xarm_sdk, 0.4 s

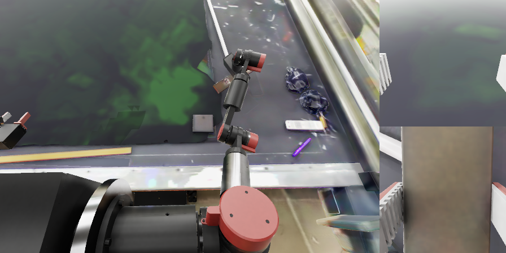R 650 -550 74, 46 -24 -86, -79 -55 -27, 52. L 397 413 142, 94 2 -33, 0 -100 -5, 70. Camera 36 -297 759, 43 -1 -90, -2 -100 0
right.set_servo_cartesian([649.7, -549.8, 74.1, -162.5, -26.2, -63.4])
right.set_gripper_position(634)
left.set_servo_cartesian([397.2, 412.9, 141.7, -171.4, -70.4, -8.0])
left.set_gripper_position(850)

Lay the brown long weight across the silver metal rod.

right.set_servo_cartesian([659.3, -534.2, 74.3, -159.1, -25.9, -72.1])
right.set_gripper_position(140)
